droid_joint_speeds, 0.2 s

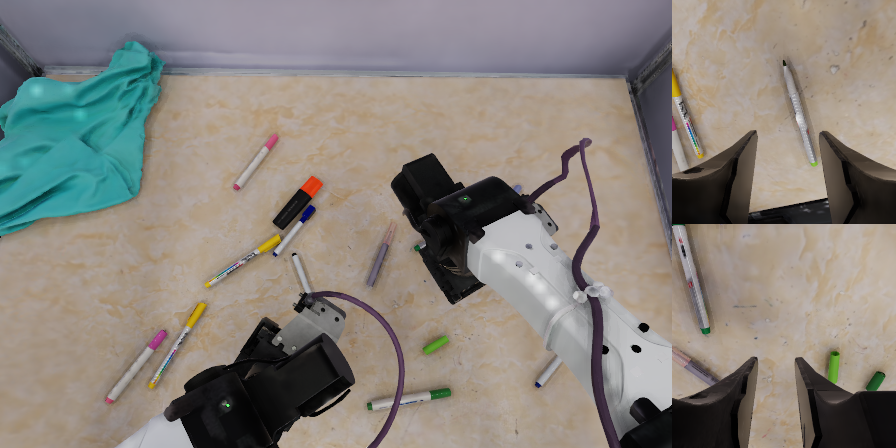R joints 26 111 88 -68 25 89, 341 -178 80, 15 -37 -92, -88 -46 4, 32. L joints -57 91 61 -46 -20 -21, 199 78 78, 41 -2 -91, -51 -83 -21, 48. Camera 163 -17 747, 36 1 -93, 1 -100 -1

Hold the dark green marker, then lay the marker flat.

[-0.21, 0.40, 0.53, 0.00, -0.01, -0.26, 0.63, -0.07, 0.04, 0.05, 0.04, -0.09, 0.37, 0.44]
